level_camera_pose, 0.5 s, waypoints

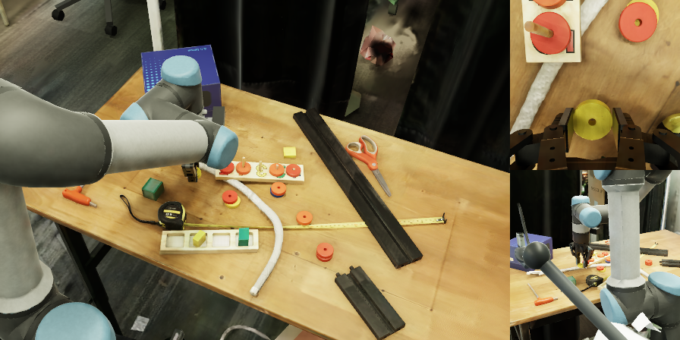R -145 969 891, 0 100 1, -1 1 -100, 33. Camera 1033, 0 74 68, 100 0 0
R464742473500600501499501400033

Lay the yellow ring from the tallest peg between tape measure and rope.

R462752472500600500499500400020
